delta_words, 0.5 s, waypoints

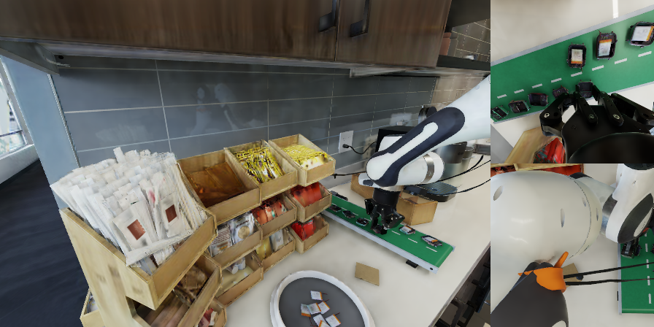R 472 476 610, 0 100 0, 24 0 -97, 36. Camera 528, -1 32 95, 100 4 0

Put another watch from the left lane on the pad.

R left 50 up 32 near 60 ccw 24 close 36
